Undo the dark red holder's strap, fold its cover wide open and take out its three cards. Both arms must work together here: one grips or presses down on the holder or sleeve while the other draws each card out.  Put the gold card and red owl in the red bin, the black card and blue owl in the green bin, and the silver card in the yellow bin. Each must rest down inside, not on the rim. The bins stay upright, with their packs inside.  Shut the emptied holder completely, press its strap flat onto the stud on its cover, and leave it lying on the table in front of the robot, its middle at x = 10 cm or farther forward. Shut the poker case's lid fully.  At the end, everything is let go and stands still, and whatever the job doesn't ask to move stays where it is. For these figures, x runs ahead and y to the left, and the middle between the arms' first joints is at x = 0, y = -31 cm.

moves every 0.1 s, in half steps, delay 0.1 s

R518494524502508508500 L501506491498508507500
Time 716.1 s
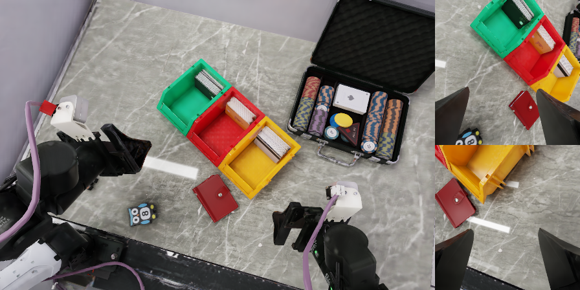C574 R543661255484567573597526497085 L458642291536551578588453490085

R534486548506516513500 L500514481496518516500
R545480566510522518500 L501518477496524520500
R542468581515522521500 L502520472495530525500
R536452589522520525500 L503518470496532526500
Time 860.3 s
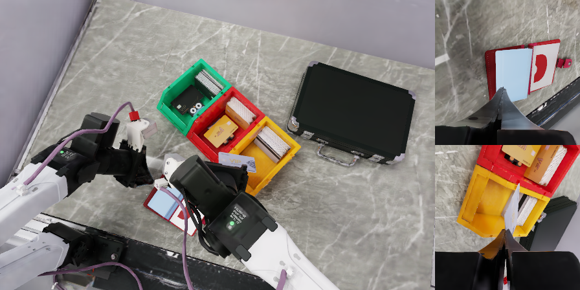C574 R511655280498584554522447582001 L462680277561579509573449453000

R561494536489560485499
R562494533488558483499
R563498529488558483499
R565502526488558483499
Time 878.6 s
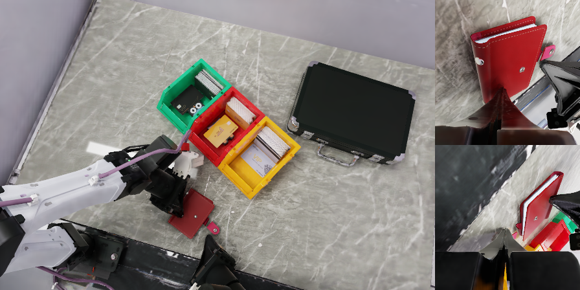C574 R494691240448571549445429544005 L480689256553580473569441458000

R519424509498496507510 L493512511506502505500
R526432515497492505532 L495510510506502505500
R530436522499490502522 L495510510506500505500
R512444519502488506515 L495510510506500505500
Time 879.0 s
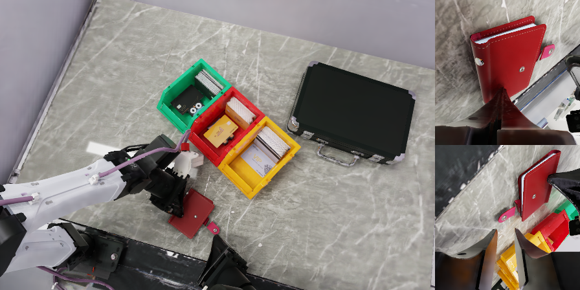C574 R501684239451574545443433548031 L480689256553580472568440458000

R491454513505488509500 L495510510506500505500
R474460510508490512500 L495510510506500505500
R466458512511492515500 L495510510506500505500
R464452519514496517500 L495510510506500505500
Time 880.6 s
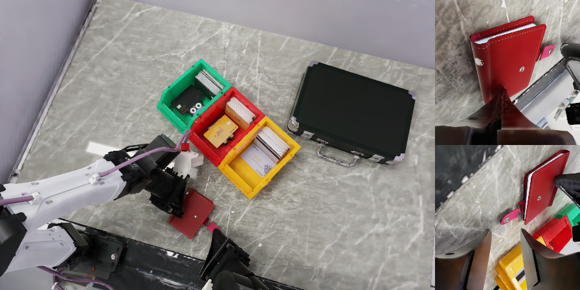C574 R501687242448575542440434545039 L480689256554580472568439458000

R490508509504502507500 L495510510506500506500
R494504508504502507500 L495510510506500506500
R496498507504502507500 L495510510506500506500
R498496507504502507500 L495510510506500506500
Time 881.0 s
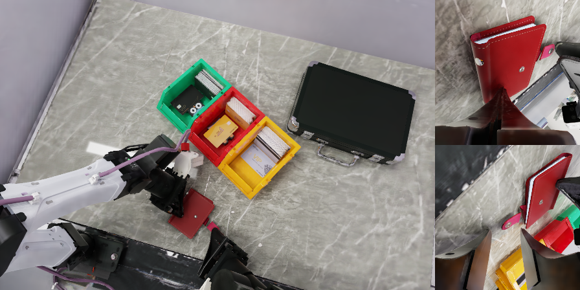C574 R500689242448574542441433545039 L480689256554580472568439458000

R498498507504502505500 L495510510506500506500
R499500504 L495510510506500506500
R499500504 L495510510506500506500
L495510510506500506500
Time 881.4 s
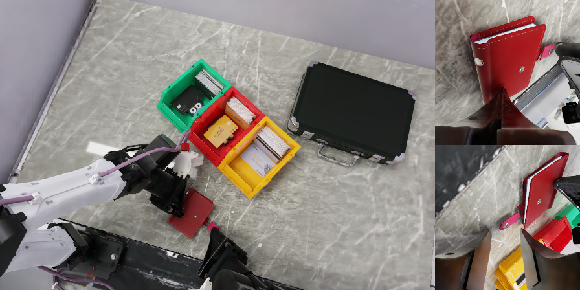C574 R500689242447573543442432544039 L480689256554580472568439458000

L495510510506500506500
L495510510506500506500
L495510510506500506500
L495510510506500506500
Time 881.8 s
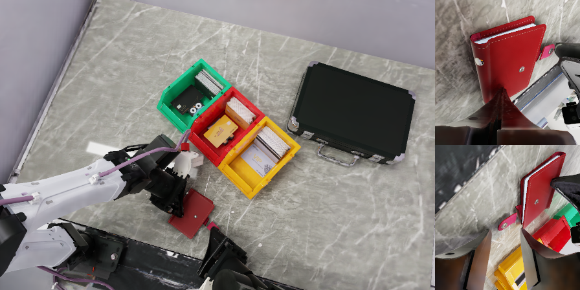C574 R499688243446572543443431544039 L480689256554580472568439458000

R495502506 L495510510506500506500
R487502512 L495510510506500505500
R478502517500502500500 L495510510506500506500
R467494523 L495510510506500506500
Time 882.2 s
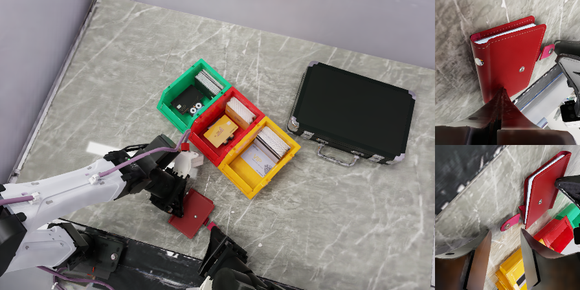C574 R500690243447573544442431544039 L480689256554580472568439458000

R465494523498504501500 L495510510506500506500
R467496523 L495510510506500506500
R476496516 L495510510506500506500
R482496510 L495510510506500506500
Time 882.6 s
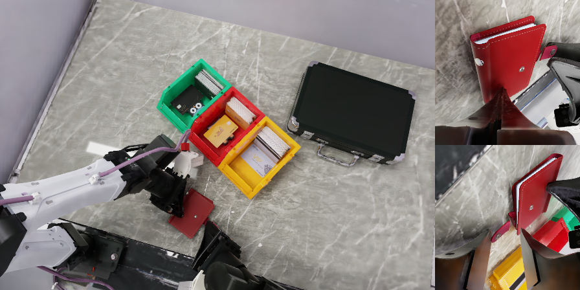C574 R496690247447572545443431544039 L480689256554579472568439458000

R489496504 L495510510506500506500
R488496502 L495510510506500506500
R486482502 L495510510506500506500
R482468503 L495510510506500506500
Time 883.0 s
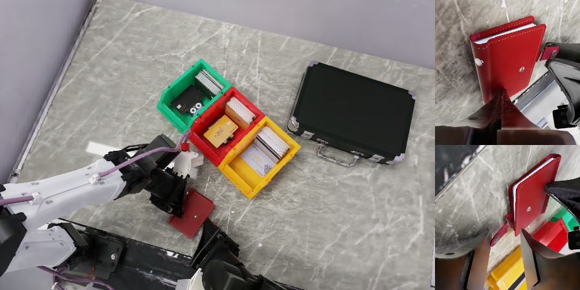C574 R496690247447572545443431544039 L480689256554579472568439458000

R479454506 L495510510506500506500
R474442510 L495510510506500506500
R467438516500502506500 L495510510506500506500
R460442521500502506500 L495510510506500506500
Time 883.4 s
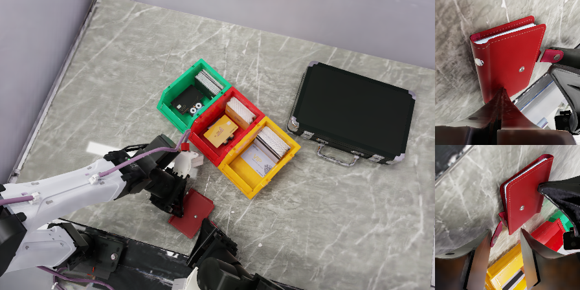C574 R494686248449574544442432545039 L480689256554579472568439458000

R462462520 L495510510506500506500
R464476519 L494510508506500506500
R468492518 L494510508506500506500
R479498513 L495510510506500506500
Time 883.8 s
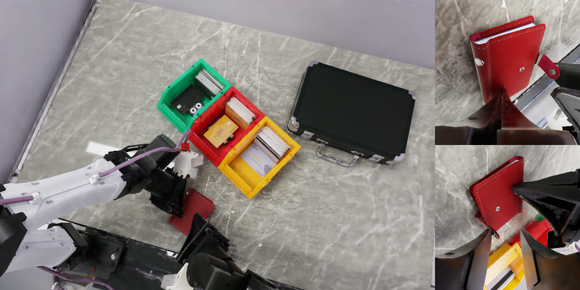C574 R489682251448573545443432545039 L480689256554580472567439458000

R478494511 L494510508506500506500
R474488512500500506500 L494510508506500506500
R469488514502498508500 L495510510506500505500
R467488516502498508500 L494510508506500505500
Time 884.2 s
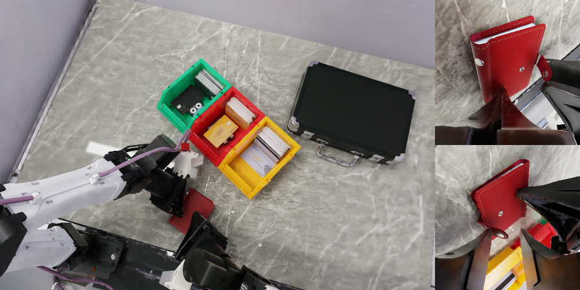C574 R489684252450574544442433546039 L480689256554580472567439458000

R467490516502498508500 L494510508506500505500
R471488513502498508500 L494510508506500505500
R472488511502498508500 L494510508506500505500
R478486509502498508500 L494510508506500505500
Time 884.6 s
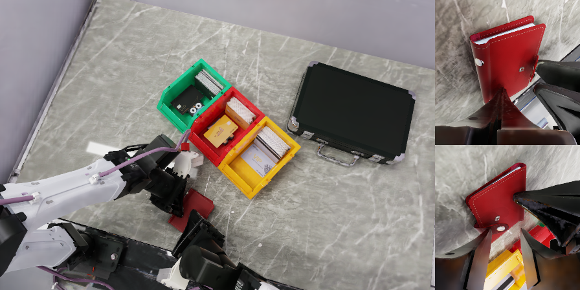C574 R487685253450574544442433546039 L480689256554580472567439458000

R479484506502498508500 L494510508506500506500
R479478506502498508500 L494510508506500505500
R480478508502498508500 L494510508506500505500
R481480508502498508500 L494508508506500505500
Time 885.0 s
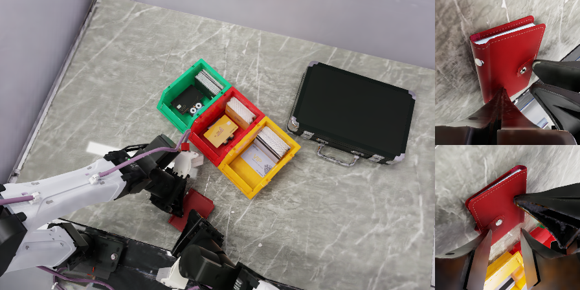C574 R486685253450574544442433546039 L480689256554580472567439458000

R487486504 L494510508506500505500
R494494502 L494510508506500505500
R498496501 L494510508506500505500
L494510508506500505500
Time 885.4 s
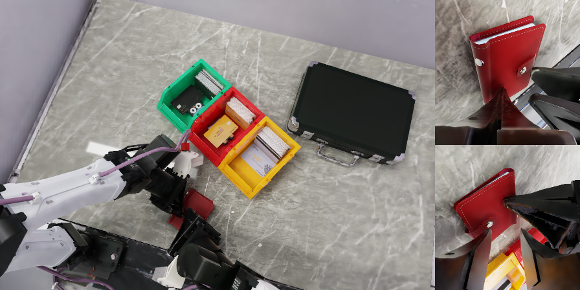C574 R484683254447573544444431546039 L480689256554580472567439458000

L494508508506500505500
R500504500 L494510508506500505500
R502510499 L494510508506500505500
R504516499 L494510508506500505500
R507526496 L494510508506500506500
R511534495 L494510508506500506500
R517540493498502494500 L494510508506500505500
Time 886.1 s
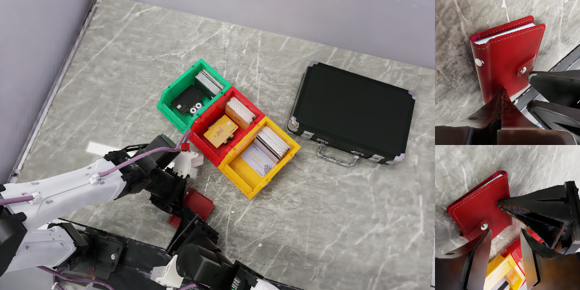C574 R483683255445570545445429545039 L480689256554580472567439458000

R520538490498502494500 L494510508506500505500
R524540489496500493500 L494510508506500505500
R526544488496500493500 L494510508506500505500
R526542488495500491500 L494510508506500505500
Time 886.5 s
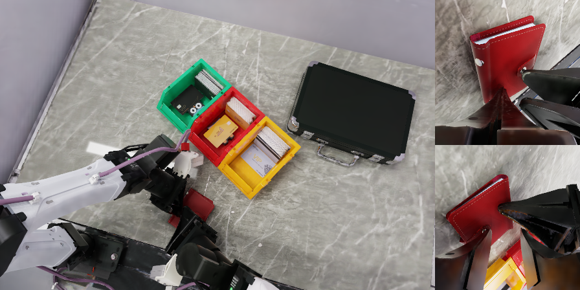C574 R482684255445570546446428544039 L480689256554580472567439458000

R526540488495500491500 L494510508506500505500
R526534488497502490500 L494510508506500505500
R525534486495502491500 L494510508506500506500
R525534486496502493500 L494510508506500506500
R525532486498500492500 L494510508506500505500
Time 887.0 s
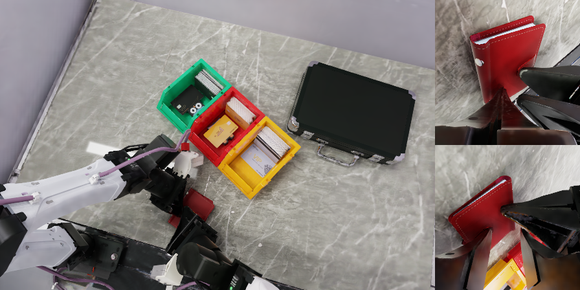C574 R482685255444570546446428544039 L480689256554580472567439458000

R526532488495500491500 L494508508506500505500
R524532489495500489500 L494510508506500506500
R524532489494502487500 L494510508506500505500
R524532489494502487500 L494510508506500505500
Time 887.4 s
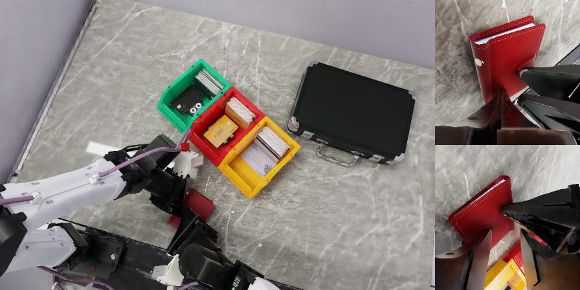C574 R482685255443568546448427543039 L480689256554580472567439458000

R520508492494502487500 L495486510506502505500
R515484493494500487500 L495464512506502505500
R513458494494500487500 L489436518506504505514
R511432496495502489500 L484412524506502505509
R532406482496502495511 L468388531502502499533
R556396464499502496511 L449380532499502498524
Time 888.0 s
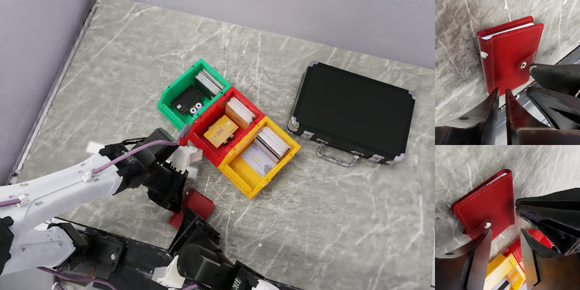C574 R484681254446571545444430545040 L479684260551582475569444455013

R585400444499502496518 L432380529494504500540
R601414433496502493511 L425382521492506500527
R585466444492502488507 L445410498489508499519
R560510458488502483500 L468436478489510497500
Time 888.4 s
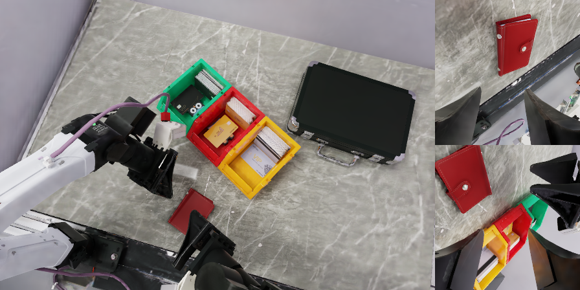C574 R492660250441565547450424542059 L470670271551584480571446455057

R538538474488502481500 L487458464488510495500
R528542481488502481500 L499464471489506493500
R521530485492502488500 L506464479493504492500
R515522487495502491500 L511464482493502490500
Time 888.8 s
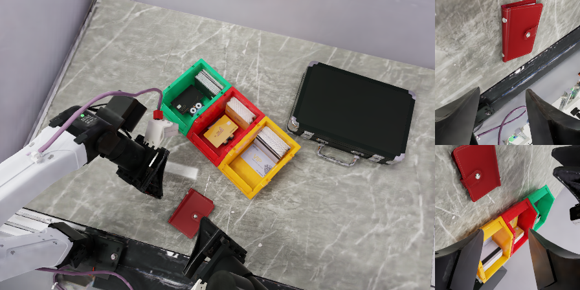C574 R496661247444569545446428544059 L466668269548584476571447454059

R512516490496502493500 L510466486495500491500
R508510493 L510474491498500492500
R506502500 L506486492
L503496495
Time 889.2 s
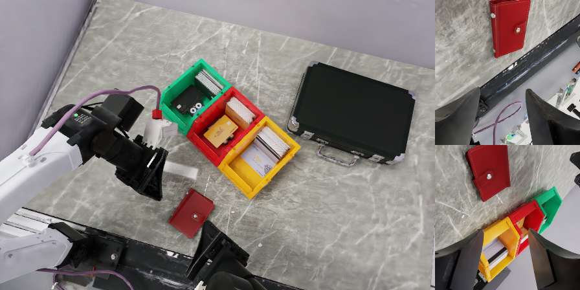C574 R498663245447573544443431545059 L467663268551582474568443454059

R501496502
R499496502
R496496501 L501504502
R496496501 L501502502
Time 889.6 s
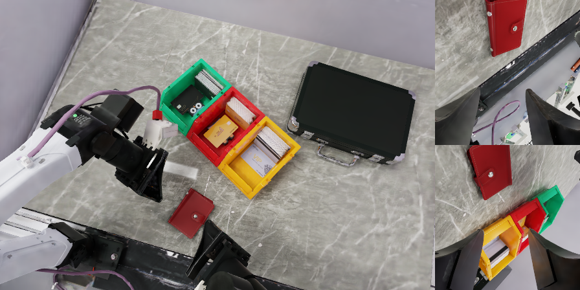C574 R498663245448573544443432546059 L467663267551582473568442454059

R496496501 L501504502
R496496501 L501504504
R496496501 L501502504
R496496501 L501502504
R496496501 L501504504
R496496501 L501502504
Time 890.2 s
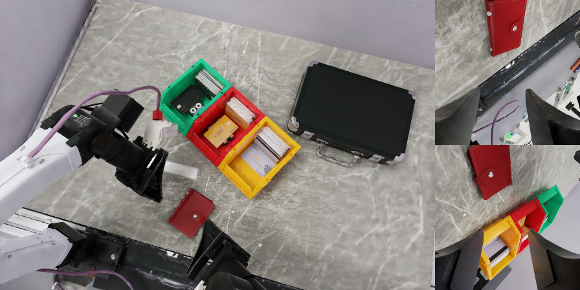C574 R498663245448573544443432546059 L467663267551582473568442455059

R498496501 L501502504
R498496501
R498496501
R499496502
R498496501
R498496501
R498496501
R498496501
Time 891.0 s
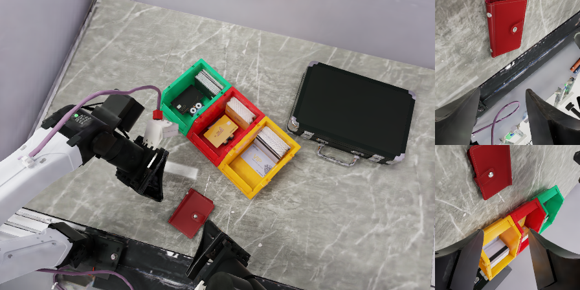C574 R498664245448573544443432546059 L467663267552582474568442455059

R498496501
R498496501
R498496501
R498496501
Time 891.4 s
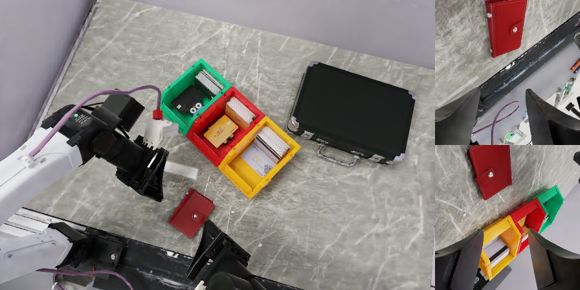C574 R498664245448573544443432546059 L467663267551582474568442455059

R498496501
R498496501
hold
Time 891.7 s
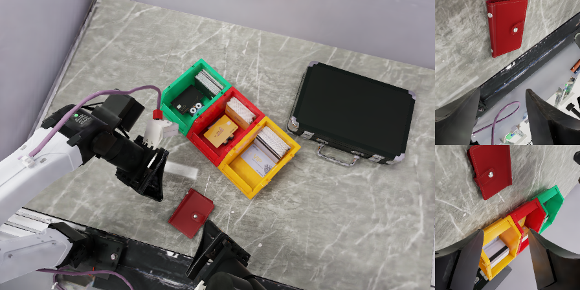C574 R498664245448573544443432546059 L467663268551582474568443455059

done
